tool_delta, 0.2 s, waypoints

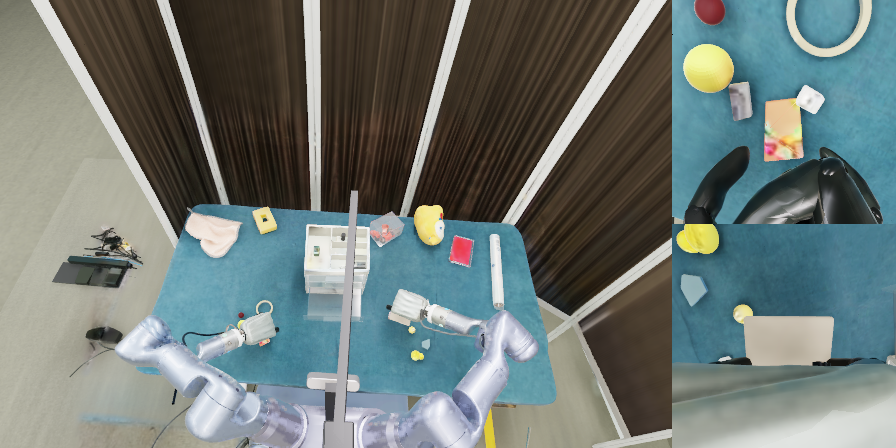R 253 1249 522, 3 99 13, -94 -1 34, 59, tips -8 92 120, -20 140 139, -23 80 86, -37 79 75, -49 78 59. L -220 1306 467, -2 100 -1, 93 2 36, 50, tips 27 88 118, 45 130 136, 40 80 83, 47 80 63, 64 78 56. Camera 1352, 2 82 57, 100 -2 0

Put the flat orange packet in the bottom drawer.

R500500500500500500491t500500501 L499499507500500500497
